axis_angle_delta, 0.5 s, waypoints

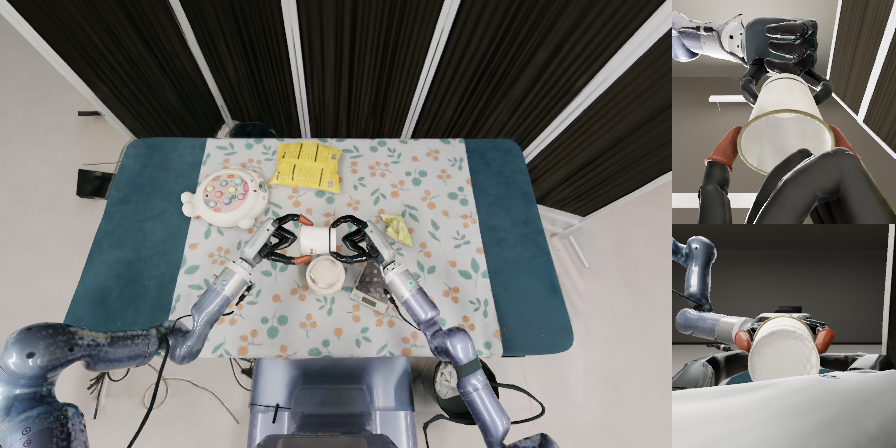R 436 -9 237, -1 96 26, 100 1 0, 53, tips -12 84 132, -23 130 145, -27 74 91, -40 77 73, -56 76 66. L 434 49 237, 1 -96 26, 100 1 0, 67, tips 26 71 140, 44 133 155, 35 73 86, 44 77 67, 58 79 57. Camera 218 -13 847, 39 0 -92, 1 -100 0

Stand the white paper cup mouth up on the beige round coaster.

right rotation: -0.11 0.70 -0.70 0.1; gripper: 5.2
left position: 0.0 0.4 0.0; rotation: 0.98 0.12 0.14 0.2; gripper: 6.5
